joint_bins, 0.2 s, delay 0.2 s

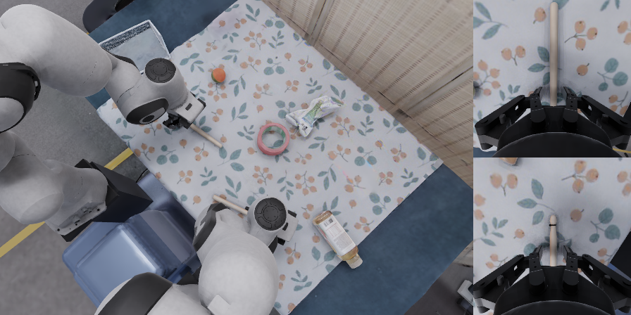R joints 6 8 1 -166 -3 174 35, 329 -205 25, 0 0 -100, -94 -33 0, 44. L joints -1 13 -5 -157 5 169 26, 387 206 25, 0 0 -100, -99 -15 0, 44. Camera 261 -172 1014, 15 15 -98, 71 -71 0

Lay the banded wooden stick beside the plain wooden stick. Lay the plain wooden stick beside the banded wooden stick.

128 128 128 128 128 128 127 0 126 128 130 128 129 128 126 1
